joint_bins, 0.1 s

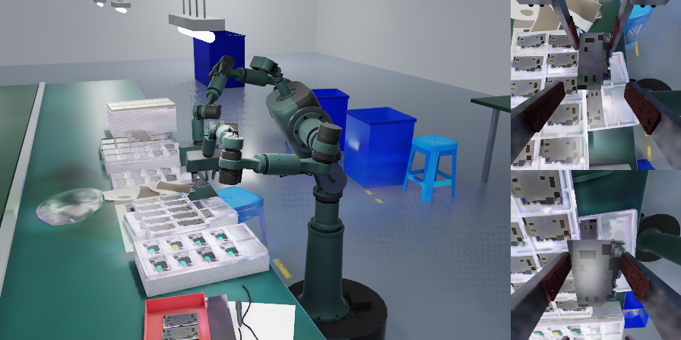R joints 43 109 137 63 130 -58 -35, 581 -37 156, 0 0 -100, -99 -15 0, 49. L joints -40 72 8 -107 -93 50 -9, 566 45 189, 9 -54 -84, -99 -16 -1, 61. Base. Head 11 62. Camera 635 1838 871, -14 -93 -34, -99 15 0

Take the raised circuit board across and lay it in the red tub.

128 128 128 128 128 128 128 16 129 130 130 130 131 125 127 180 128 128 128 128 128
